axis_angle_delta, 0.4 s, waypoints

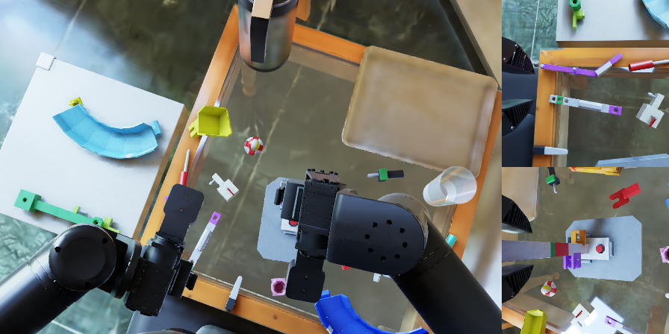R 326 -28 195, 29 6 -96, -17 99 1, 35. L 133 149 144, 0 7 -100, -4 -100 -7, 29. Camera 172 16 1086, 18 6 -98, 31 -95 0

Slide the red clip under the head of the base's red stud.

right position: -1.1 -0.2 4.4; rotation: 0.80 -0.58 -0.13 0.1; gripper: 3.6
left position: 0.0 0.0 0.0; rotation: 0.17 -0.92 -0.36 0.1; gripper: 2.9
